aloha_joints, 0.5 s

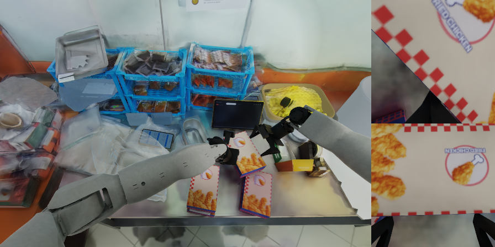R joints -38 -51 60 75 -9 10 71, 549 -254 132, -16 58 -80, 96 29 2, 90. L joints 37 22 -73 -88 99 36 -42, 501 -133 103, 22 -43 -88, -37 -87 33, 0. Torso joints -103. Base. Head 0 55. Camera 161 60 849, 58 0 -82, 0 -100 0
[0.650, 0.387, -1.281, -1.541, 1.730, 0.636, -0.733, 0.00, -0.666, -0.883, 1.041, 1.311, -0.151, 0.167, 1.240, 1.00, -0.103, 0.000, 0.000, 0.000, 0.000, 0.954]

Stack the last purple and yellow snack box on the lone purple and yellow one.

[0.648, 0.390, -1.319, -1.593, 1.745, 0.632, -0.776, 0.00, -0.513, -1.040, 0.995, 1.514, -0.251, 0.028, 1.046, 1.00, -0.103, 0.000, 0.000, 0.000, 0.000, 0.955]
